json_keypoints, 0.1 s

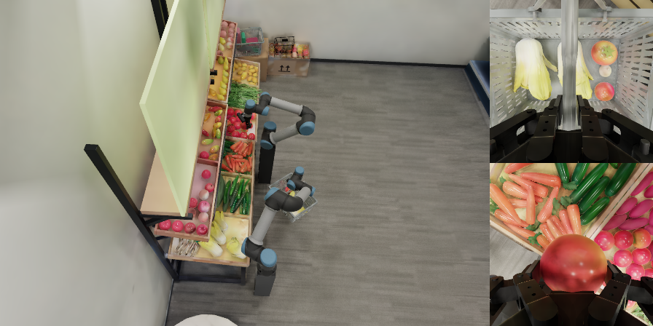R 226 -516 617, 14 -8 -99, 58 -80 15, 73. L -238 -105 276, 0 0 -100, 61 -79 0, 17. Camera 146 1296 2679, 2 -56 -83, -100 -5 1
{"right": {"points": [208.3, -506.1, 735.5, 199.0, -478.7, 610.2, 252.3, -553.1, 624.1]}, "left": {"points": [-238.0, -105.3, 396.0, -226.2, -120.0, 276.0, -248.9, -90.4, 275.9]}}

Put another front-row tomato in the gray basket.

{"right": {"points": [225.5, -490.9, 720.5, 227.7, -477.5, 598.4, 261.4, -517.6, 606.1]}, "left": {"points": [-238.0, -105.2, 396.0, -231.4, -113.2, 276.0, -243.8, -97.2, 275.9]}}
